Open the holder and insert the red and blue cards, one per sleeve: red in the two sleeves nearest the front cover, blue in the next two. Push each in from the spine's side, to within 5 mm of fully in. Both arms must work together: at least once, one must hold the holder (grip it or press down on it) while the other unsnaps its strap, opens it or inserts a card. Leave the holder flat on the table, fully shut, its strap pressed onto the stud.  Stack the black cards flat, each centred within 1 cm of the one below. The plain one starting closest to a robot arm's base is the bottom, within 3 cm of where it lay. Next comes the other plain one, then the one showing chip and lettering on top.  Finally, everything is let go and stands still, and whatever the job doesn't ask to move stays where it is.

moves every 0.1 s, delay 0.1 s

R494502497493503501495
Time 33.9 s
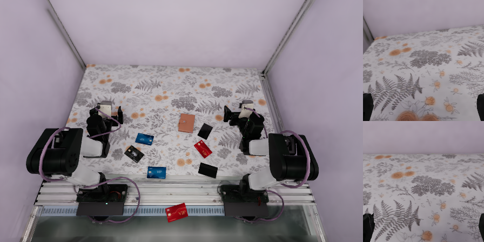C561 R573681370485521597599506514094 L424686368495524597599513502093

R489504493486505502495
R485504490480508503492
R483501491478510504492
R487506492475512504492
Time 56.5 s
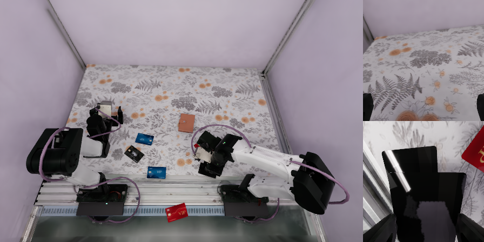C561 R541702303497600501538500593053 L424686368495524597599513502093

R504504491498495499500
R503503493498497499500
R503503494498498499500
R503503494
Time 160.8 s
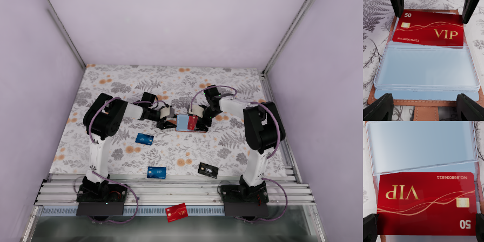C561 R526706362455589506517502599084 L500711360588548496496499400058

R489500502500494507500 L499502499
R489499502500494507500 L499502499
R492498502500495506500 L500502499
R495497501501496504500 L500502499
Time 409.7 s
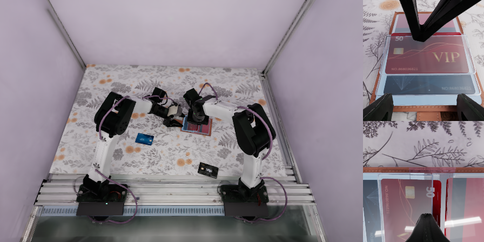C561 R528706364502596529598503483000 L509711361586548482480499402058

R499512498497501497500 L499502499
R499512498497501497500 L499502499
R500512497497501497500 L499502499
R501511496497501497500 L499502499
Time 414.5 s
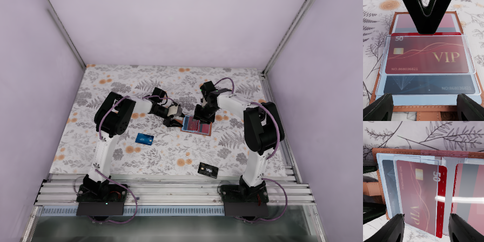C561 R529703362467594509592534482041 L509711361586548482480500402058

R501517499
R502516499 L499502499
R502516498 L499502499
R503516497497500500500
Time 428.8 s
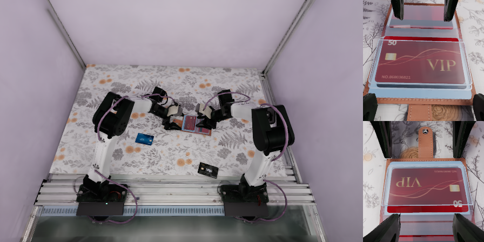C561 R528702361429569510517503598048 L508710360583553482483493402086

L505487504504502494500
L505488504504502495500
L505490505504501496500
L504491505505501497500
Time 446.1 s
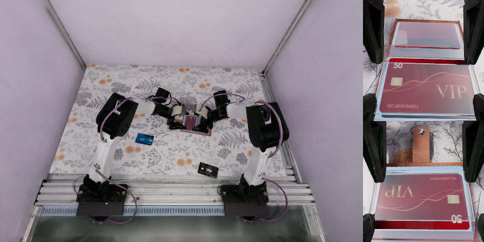C561 R525706363429569510516502599092 L514709361586548483482498402087

R501506494 L499503499
R501505496 L499503499
R501504496 L499503499
R501504496 L499503499
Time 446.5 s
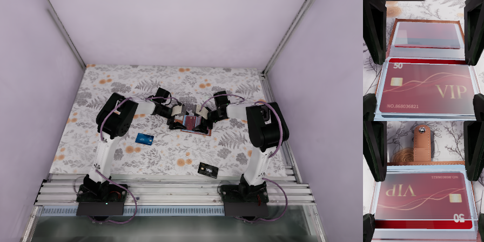C561 R525707363428569511517502599092 L514709361586548483482498402087

R501504496 L499503499
R501504496 L499503499
R501503496 L499503499
R501503496 L499503499
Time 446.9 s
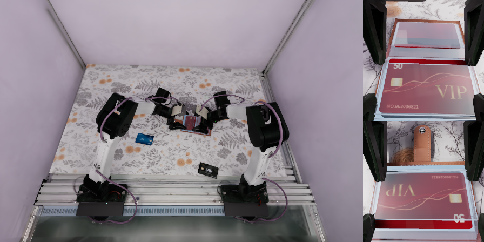C561 R525707362428569511517502599092 L514709361586548483482498402087

R501503496 L499503499
R501503496 L499503499
R501503496 L499503499
R501503497 L499503499
R501502498 L499503499
R501502498 L499503499
R501501499 L499503499
R501501499 L499503499
R501501499 L499503499
R501501499 L499503499
R501501499 L499503499
L499503499
L499503499
L499503499
L499503499
R500496499 L499503499
R500491499 L499503499
R500491497 L499503499
R500492496 L499503499
R500492496 L499503499
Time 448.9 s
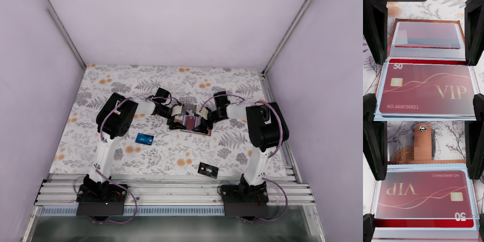C561 R525707362429569510517502599092 L514709361586548483482498402087

R499492496 L499503499
R499492496 L499503499
R500492496 L499503499
R500492496 L499503499
R499492497 L499503499
R498492497 L499503499
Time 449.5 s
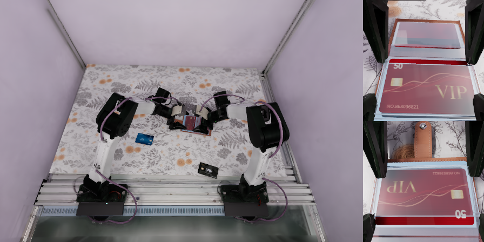C561 R526707362430571510517503598092 L514709360586548483482498402087

R497492499 L499503499
R496493501502500503500 L499503499
R495493502502500503500 L499503499
R495493503502499503500 L498503500
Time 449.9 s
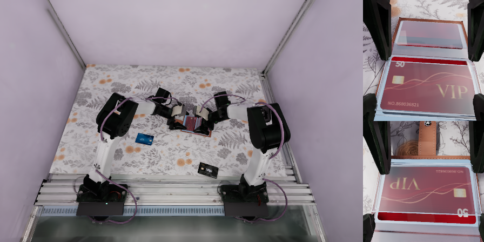C561 R526707361431572510517503598093 L514709360586548483482498402087

R494493503502499504500 L498503500
R494493503502499504500 L498503500
R494493503502499504500 L498503500
R495493503502499503500 L498503500
R495494503502499503500 L498503500
R495494502501499503500 L498503500
R495494502501499503500 L498503500
R495494502501499503500 L498503500
R496495502501499503500 L498503500
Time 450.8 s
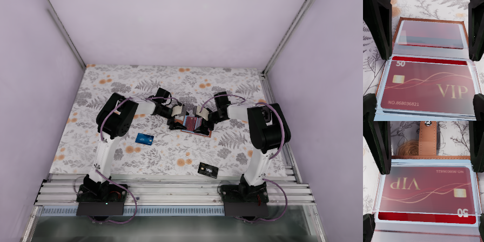C561 R526707361431572510518504598093 L514709360586548483482498402087

R496495502502499503500 L498503500
R496495502 L498503500
R498497502 L498503500
L498503500
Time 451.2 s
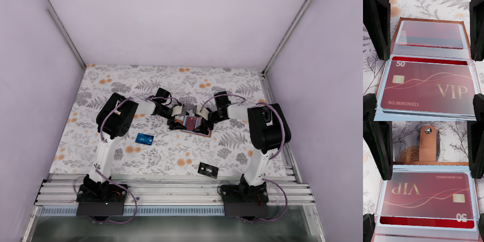C561 R524705360428568509516504599093 L514709360586548483482498402087

R507505506502502496500 L498503500
R513508510502504493500 L498503500
R513509510502504493500 L498503500
R512509509502504493500 L498503500
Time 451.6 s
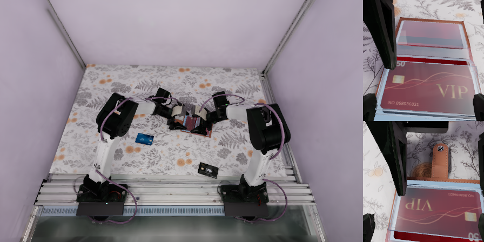C561 R522704358425565506513506599093 L514709360586548483482498402087

R511508508502503494500 L498503500
R509507507502503494500 L498503500
R507505506501502496500 L498503500
R503503503 L498503500
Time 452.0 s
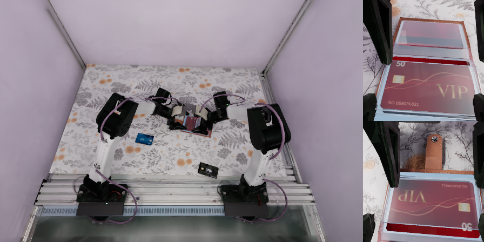C561 R524705360428569509515504599093 L514709360586548483482498402087

R501501502 L498503500
L498503500
L498503500
L498503500
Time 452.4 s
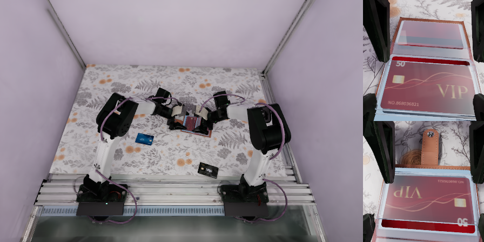C561 R525705361429570510516503599093 L514709360586548483482498402087

R499501499 L498503500
R499502498 L498503500
R499502499 L498503500
R499502499 L498503500
R499502499 L498503500
L498503500
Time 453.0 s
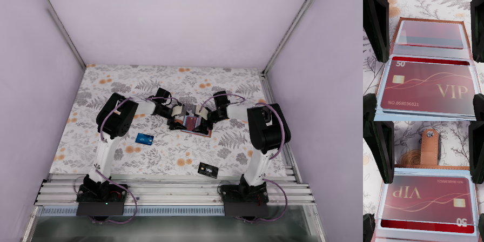C561 R525706361429570509516503599093 L514709360586548483482498402087

L498503500
L498503500
L498503500
R500499500500502501500 L498503500
R501499500500503501500 L498503500
R501500499500505501500 L498503500
R502501499500506501500 L498503500
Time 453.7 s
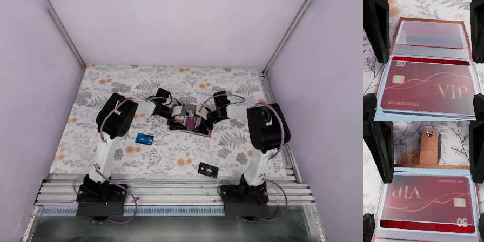C561 R525706361429570510517503599093 L514709360586548483482498402087

R503501498500505500500 L498503500
R502499498500504500500 L498503500
R502498498 L498503500
R502498498 L498503500
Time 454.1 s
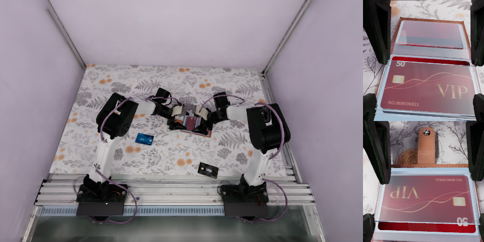C561 R525706361429569511519504598093 L514709360586548483482498402087

R502498498 L498503500
R502498498 L498503500
R502498498 L498503500
R502498498 L498503500
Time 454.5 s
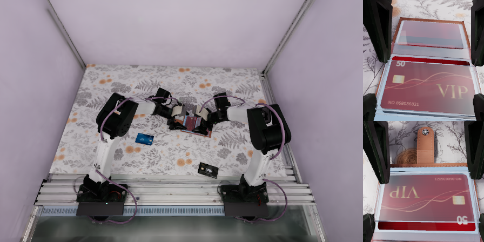C561 R525706361429569513521503598093 L514709360586548483482498402087

L498503500
L498503500
L498503500
L498503500
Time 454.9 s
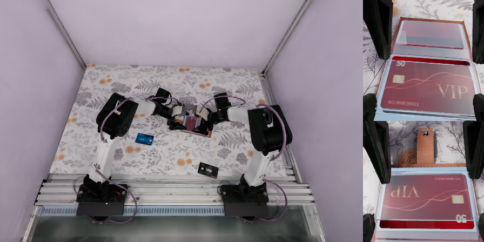C561 R525706361429569514522503598093 L514709360586548483482498402087

L498503500
L498503500
L498503500
L498503500
R500501500 L498503500
R500502500 L498503500
R500503500 L498503500
R500504500 L498503500
R500505500 L498503500
R500506500 L498503500
R500507500 L498503500
R500508500 L498503500
R500508500 L498503500
R500508500 L498503500
R500508500 L498503500
R500508500 L498503500
R500507500 L498503500
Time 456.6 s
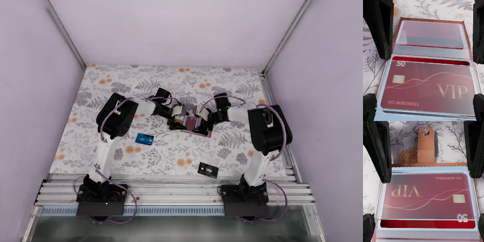C561 R525706360429569514522503598093 L514709360586548483482498402087

R500507500 L498503500
R500506500 L498503500
R500504499 L498503500
R500504499 L498503500
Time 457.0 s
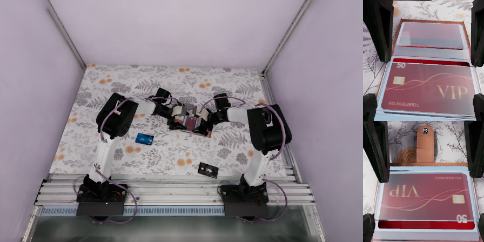C561 R525707361429569514522503598093 L514709360586548483482498402087

R501503499 L498503500
R501503499 L498503500
R501501499 L498503500
L498502500
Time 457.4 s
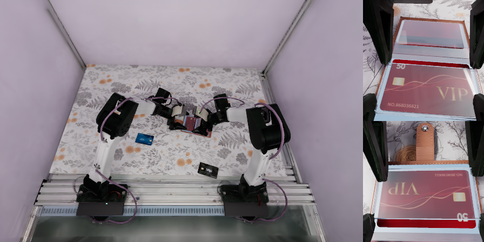C561 R525708361429569513521503598093 L514709360586548483482498402087

L498502500
L498502500
L498502500
L498502500
L498502500
L498502500
L498502500
R500500499 L498502500
R500501499 L498502500
L498502500
R499502499 L498502500
R499503499 L498502500
R499504499 L498502500
R499503499 L498502500
R500503499 L498502500
R500504499 L498502500
R500503500 L498502500
R500503499 L498502500
R500503499 L498502500
R500503500 L498502500
R501503500 L498502500
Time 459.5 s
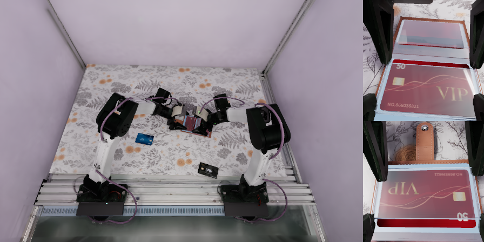C561 R525708361429569514522503598093 L514709360586548483482498402087

R501503500 L498502500
R500503500 L498502500
R500503500 L498502500
R500502500 L498502500
R500502500 L498502500
R500502500 L498502500
R500502500 L498502500
L498502500
L498502500
L498502500
L498502500
L498502500
R500502500500499500495 L498502500
R500502500500499500495 L498502500
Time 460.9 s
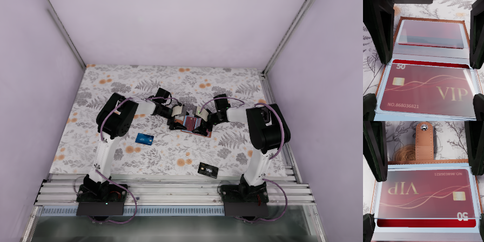C561 R525708361429569514522504597093 L514709360586548483482498402087

R500502499501499500492 L498502500
R500501499501499499492 L498502500
R499501498500499499492 L498502500
R499501498500499499492 L498502500
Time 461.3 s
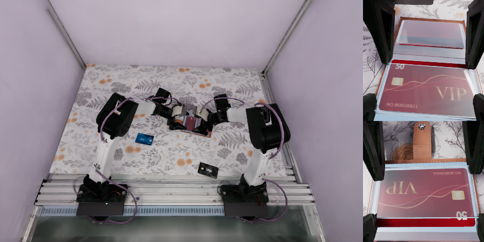C561 R525708361429569514523503597088 L514709360586548483482498402087

R499500498500499500506 L498502500
R499500498 L498502500
R499500498 L498502500
R499500498 L498502500
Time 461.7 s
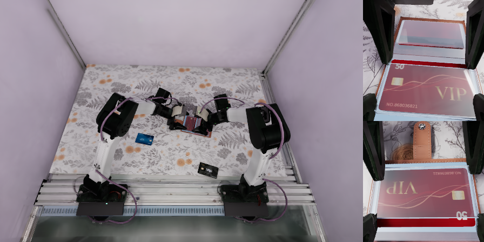C561 R525708361429569514523503597088 L514709360586548483482498402087

R499501498 L498502500
R499501498 L498502500
R499501498 L498502500
R499501498 L498502500
R499501498 L498502500
R499501498 L498502500
R499501498 L498502500
R499501498 L498502500
R499501498 L498502500
R499501498 L498502500
R499501498 L498502500
R499501498500499499514 L498502500
R499501498500499499506 L498502500
R499501498500499499504 L498502500
R499501497 L498502500
R499501496 L498502500
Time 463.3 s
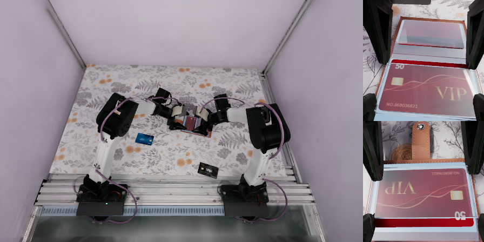C561 R525708362429569515523503597092 L514709360586548483482498402087

R499501496 L498502500
R499498497 L498502500
R499496497 L498502500
R499496497 L498502500
R499495497 L498502500
R499495498 L498502500
R499495498 L498502500
R499495498 L498502500
R499495498 L498502500
R499495498 L498502500
R499495499 L498502500
R499495500 L498502500
R499496500 L498502500
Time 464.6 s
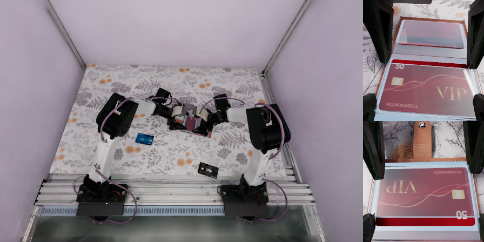C561 R526708361430570515522502597092 L514709360586548483482498402087

R499496500 L498502500
R499496500 L498502500
R499496500 L498502500
R498496500 L498502500
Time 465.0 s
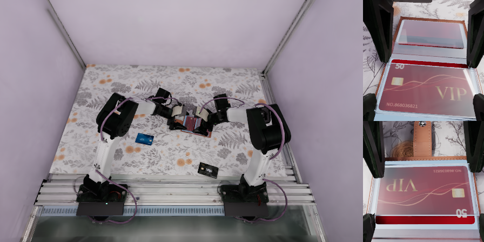C561 R526708361431571515522502597092 L514709360586548483482498402087

R498496500 L498502500
R498496500 L498502500
R498496500 L498502500
R498496500 L498502500
R498496500 L498502500
R498496500 L498502500
R498496500 L498502500
R498497500 L498502500
R498497500 L498502500
R498497500 L498502501
R498497500 L498502500
R498498500 L498502500
R498498500 L498502501
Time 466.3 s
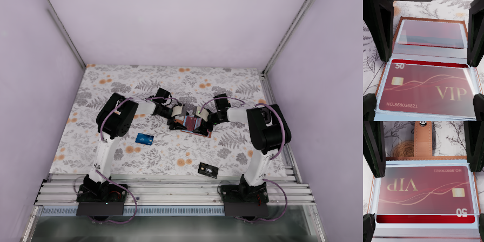C561 R526708361431571514522502597092 L514709360586548483482498402087

R498499502 L498502501
R498499502 L498502501
R498499502 L498502501
R499499501 L498502501
L498502501
L498502501
R498499500 L498502501
R497498499 L498502501
R497498499 L498502501
R497498499 L498502501
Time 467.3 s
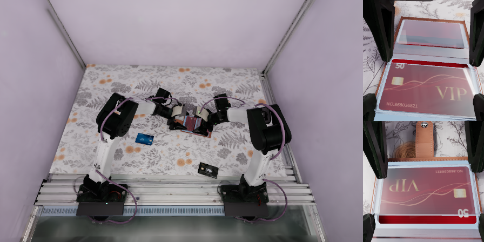C561 R526708361431571514523503597092 L514709360586548483482498402087

R497498499 L498502501
R497498499 L498502501
R497498499 L498502501
R497498499 L498502501
R498498499 L498502501
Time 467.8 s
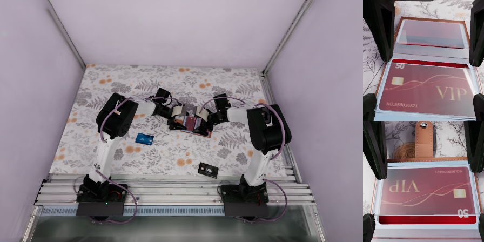C561 R526708361430570514523504597092 L514709360586548483482498402087

R498498499 L498502501
R498499499 L498502501
L498502501
L498502501
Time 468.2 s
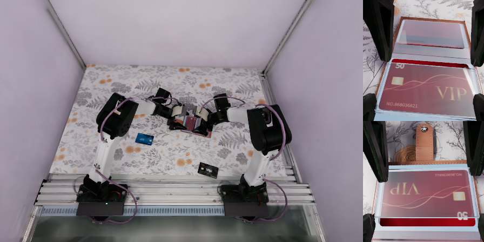C561 R525707360429569514522503597092 L514709360586548483482498402087

R504504502 L498502501
R511505507501504497500 L498502501
R512505508501504497500 L498502501
R510505507501503497500 L498502501
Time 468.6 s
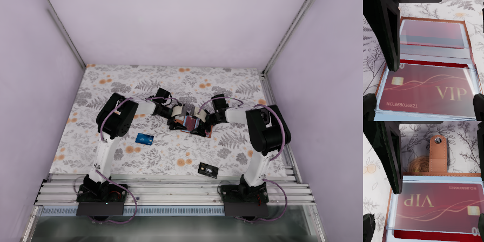C561 R522706358427568511519505598092 L514709360586548483482498402087

R509504507501503497500 L498502501
R506504506501502497500 L498502501
R504503504501501498500 L498502501
R502503503 L498502501
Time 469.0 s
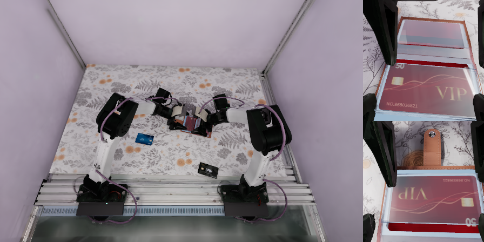C561 R524707359428569512521504598092 L514709360586548483482498402087

R501502503 L498502501
R501502503 L498502501
R501502503 L498502501
R501502502 L498502501
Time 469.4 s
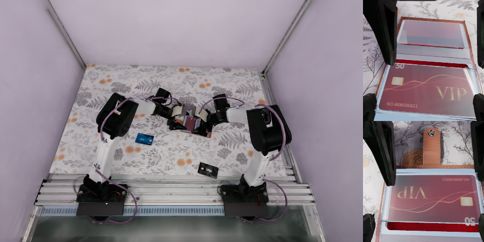C561 R524707359429569513521503598092 L514709360586548483482498402087

R500501502 L498502501
L498502501
L498502501
L498502501
L498502501
L498502501
L498502501
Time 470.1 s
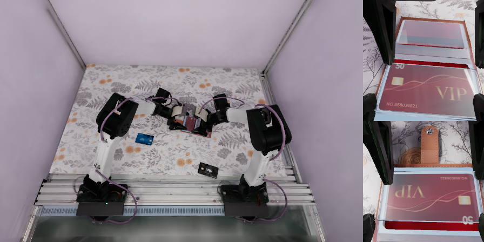C561 R524707360429570513521503598092 L514709360586548483482498402087

L498502501
L498502501
R501501501 L498502501
R502501502 L498502501
R502501502 L498502501
L498502501
L498502501
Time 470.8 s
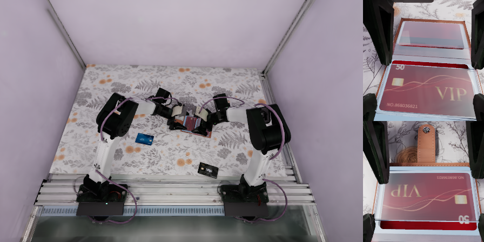C561 R525707361429570513522503598092 L514709360586548483482498402087

L498502501
L498502501
L498502501
L498502501
L498502501
L498502501
L498502501
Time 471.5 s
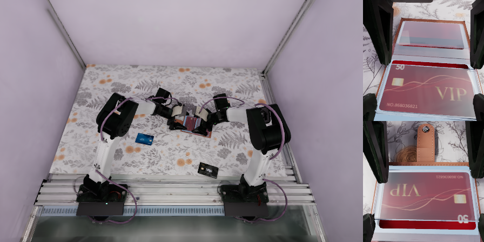C561 R525708361429570513521503598092 L514709360586548483482498402087

L498502501
R500499498 L498502501
R499499498 L498502501
R499499498 L498502501
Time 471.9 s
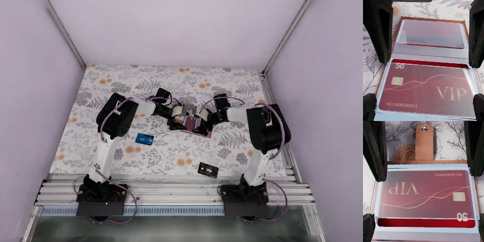C561 R525708361430570513522503598092 L514709360586548483482498402087

R498499498 L498502501
R499499498 L498502501
R499499498 L498502501
R499496498 L498502501
R499494498 L498502501
R499494498 L498502501
R499495498 L498502501
R499495498 L498502501
R499495498 L498502501
R499495498 L498502501
R500495498 L498502501
R500495498 L498502501
R500496499 L498502501
R499497500 L498502501
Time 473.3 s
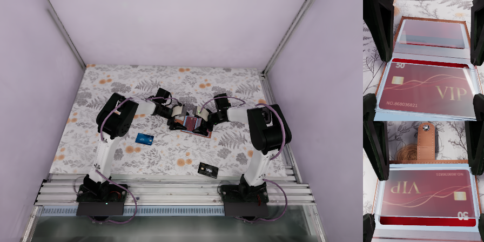C561 R526707360430570513522504597092 L514709360586548483482498402087

L498502501
L498502501
R499501502 L498502501
R499501502 L498502501
